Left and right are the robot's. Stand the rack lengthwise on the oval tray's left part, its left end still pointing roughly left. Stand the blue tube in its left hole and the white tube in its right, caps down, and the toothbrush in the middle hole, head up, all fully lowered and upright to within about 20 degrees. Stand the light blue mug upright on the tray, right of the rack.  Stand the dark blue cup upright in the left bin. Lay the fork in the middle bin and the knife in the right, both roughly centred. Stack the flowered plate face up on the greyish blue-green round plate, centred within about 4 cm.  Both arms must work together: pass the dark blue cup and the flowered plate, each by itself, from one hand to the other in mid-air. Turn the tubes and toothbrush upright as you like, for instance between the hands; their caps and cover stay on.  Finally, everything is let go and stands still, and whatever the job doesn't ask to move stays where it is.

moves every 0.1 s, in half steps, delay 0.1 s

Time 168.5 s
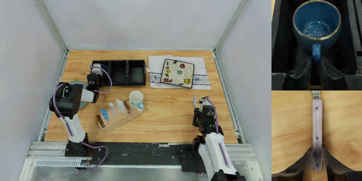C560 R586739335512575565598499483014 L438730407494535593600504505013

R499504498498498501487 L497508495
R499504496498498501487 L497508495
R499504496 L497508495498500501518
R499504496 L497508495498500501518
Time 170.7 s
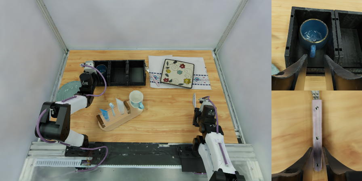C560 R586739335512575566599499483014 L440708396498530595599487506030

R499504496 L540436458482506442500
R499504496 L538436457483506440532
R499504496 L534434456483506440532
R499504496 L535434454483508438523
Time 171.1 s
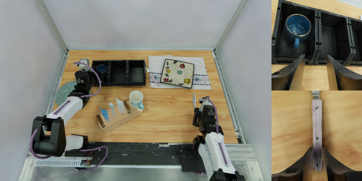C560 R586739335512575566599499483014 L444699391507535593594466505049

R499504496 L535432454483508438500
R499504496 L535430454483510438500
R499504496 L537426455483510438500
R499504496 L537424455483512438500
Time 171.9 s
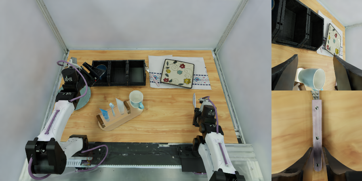C560 R586739335512575566599499483014 L452679378534537587560421510061

R499504496 L525444468490512459500
R499504496 L524446470490512464500
R499504496 L521444471492510466500
R499504496 L518448476497508474500
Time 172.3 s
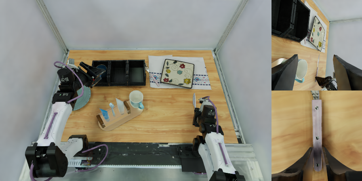C560 R586739335512575566599499483014 L454674375542536584547413513061

R499504496 L515452479499508477500
R499504496 L510458480498506479500
R499504496 L507460483498506480500
R499504496 L507460483499506483500
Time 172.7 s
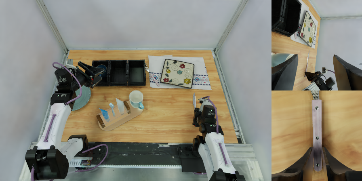C560 R586739335512575566599499483014 L456670372547533582537408516061

R499504496 L507460485500506485500
R499504496 L504460487502506486500
R499504496 L502460486502506486500
R499504496 L504466489504504489500
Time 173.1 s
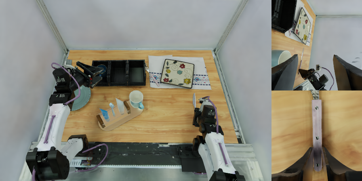C560 R586739335512575566599499483014 L456667371550532581532407517061

R499504496 L505468491504504493500
R499504496 L507472492506504495500
R499504496 L506476494505504497500
R499504496 L504476495505504497500
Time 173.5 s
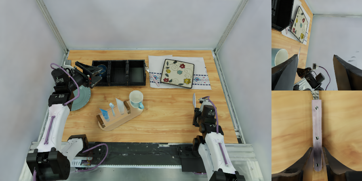C560 R586739335512575566599499483014 L456666370551531580529406517061

R499504496 L504476495505504497500
R499504496 L504478495504502499500
R499504496 L503486497
R499504496 L501494498
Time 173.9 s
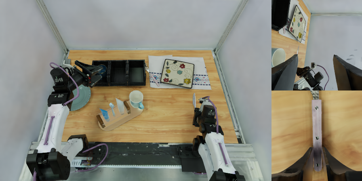C560 R586739335512575566599499483014 L456663370552529580529405515061

R499504496
R499504496 L500506500
R499504496 L500504500
R499504496
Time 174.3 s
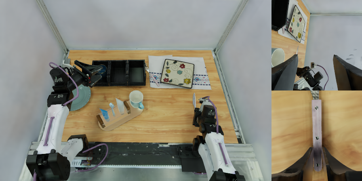C560 R586739335512575566599499483014 L456663369552528580529405515061

R499504496
R499504496
R499504496
R498496487494500500490
R496488480491500501490
R496474472489500501490
R496458465487500500490
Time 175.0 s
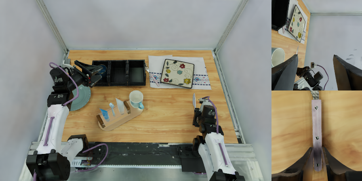C560 R586738333511576564599499483014 L456663369552529580529405515061

R495432467489500501490
R496410472494500500490
R500386481501504498490
R502374488507506498490
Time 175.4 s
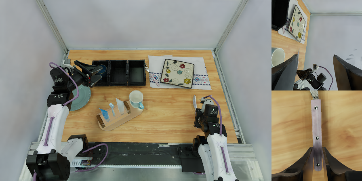C560 R585728329511578561599499483014 L456663369552529580529405515061

R493392504509508499490
R486414519511508499490
R464436535510504501490
R452444548510504503490
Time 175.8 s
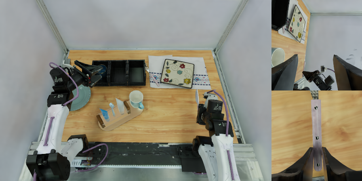C560 R582717331510577563599500486014 L456663369552529580529405515061

R444440560513504504490
R459442559518508503490
R459438567522508505490
R451436573524506505490
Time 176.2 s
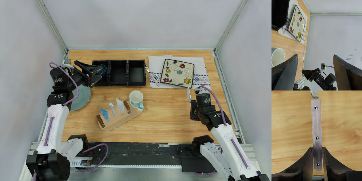C560 R574715335506581559600499491014 L456663369552529580529405515061

R435430583523500507490
R444432575525500508490
R444438575522500509490
R440438574524498510490
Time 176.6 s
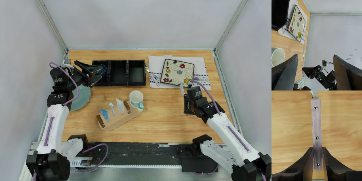C560 R566712341503580559600500495014 L456663369552529580529405515061

R425430582524494510490
R435436574524494510490
R433438574522494511490
R432438573522492511490
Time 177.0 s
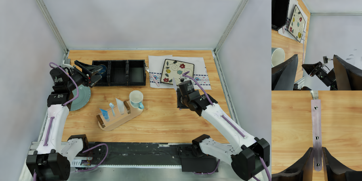C560 R556709349497579561600502502014 L456663369552529580529405515061

R417436579519488512490
R426440570519490512490
R425440567517488514490
R421442566516484515490
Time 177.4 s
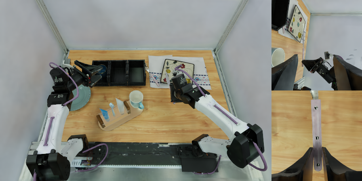C560 R548707357493579561600503507014 L456663369552529580529405515061

R407440572514480517490
R421444561514482515490
R417446560512482514490
R415446560510480514490
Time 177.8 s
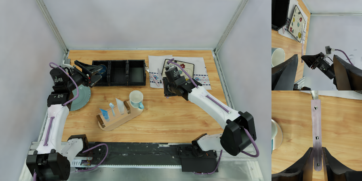C560 R538705364485579560599507515014 L456663369552529580529405515061

R404446569509476513490
R420452555509480513490
R422458551507480512490
R420460549504478514490
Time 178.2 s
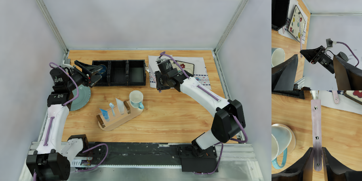C560 R528704372478580556597511523014 L456663369552529580529405515061

R406458561502476513490
R423462546501480511490
R434468532500482508490
R445470521500484508490
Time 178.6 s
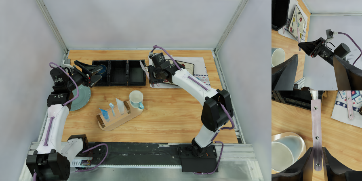C560 R518703380471580552594515530014 L456663369552529580529405515061

R446468525500486508490
R446472525500486508490
R454474521500488508490
R457474518500488508490
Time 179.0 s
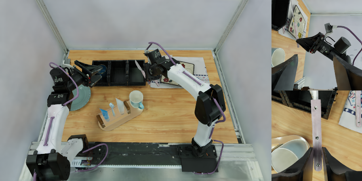C560 R513704385467581548592518534014 L456663369552529580529405515061

R462474515500488508490
R466474515500490508490
R471474512500490508490
R476476511500492506490
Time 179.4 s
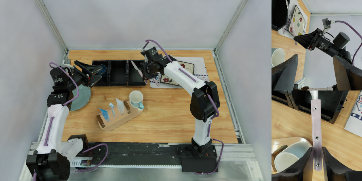C560 R509705386463583543591521536014 L456663369552529580529405515061

R477476514500492506490
R479476514502492507490
R483478514500494508490
R486480512500494508490
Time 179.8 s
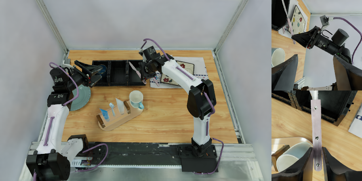C560 R507707387461584539589523539014 L456663369552529580529405515061

R490476514502496507490
R491472514505498506490
R491468510506498506490
R489464509508498507490
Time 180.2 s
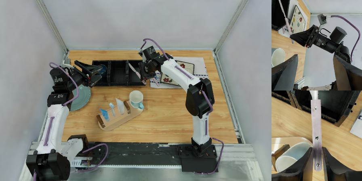C560 R507708387461584537589525539014 L456663369552529580529405515061

R488464511508498507490
R490464512508498507490
R491466510509498505490
R494474506505498504490
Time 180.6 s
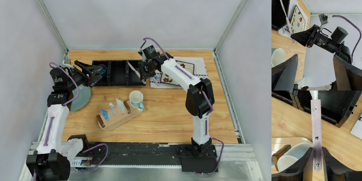C560 R506706388459583538588525540014 L456663369552529580529405515061

R498486501
R498490499
R501496498
hold
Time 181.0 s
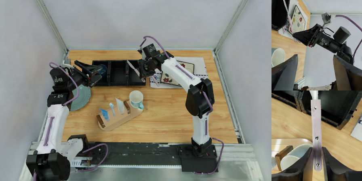C560 R506704389458582538588526540014 L456663369552529580529405515061

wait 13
R505508504498502499490
R509518505497504497490
R510534509493504496490
R511550512492504493490
R509562513488504492490
R504574514486504491490
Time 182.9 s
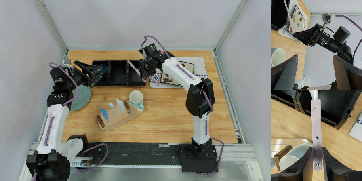C560 R507705389459583539588526539014 L456663369552529580529405515061

R502580515486502491490
R500576513486502491490
R500568515488502492490
R497564516490502493490
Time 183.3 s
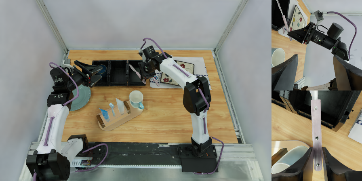C560 R507713391462586534589525537014 L456663369552529580529405515061

R500566515490502493490
R501570511488502492490
R501570511488502492490
R501564511490502493490
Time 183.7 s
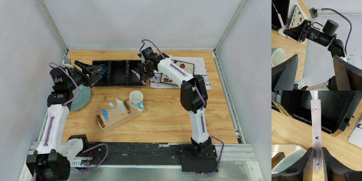C560 R507718392464588532590524536014 L456663369552529580529405515061

R502552507491502495490
R503542505493502496490
R503534505495502496490
R503532505495502496490
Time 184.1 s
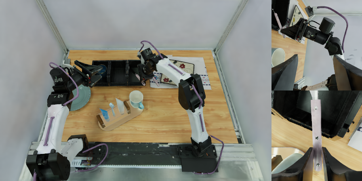C560 R507721393464588531590524536014 L456663369552529580529405515061

R501532504495502496515
R501532504495502496515
R501530502495502496514
R504524499
R504512501
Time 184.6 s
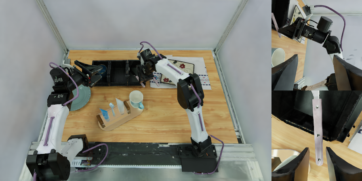C560 R507724393465589529591524535027 L456663369552529580529405515061

hold
hold
R505480504506502502500
R508460507509504505500
R514428515517504507500
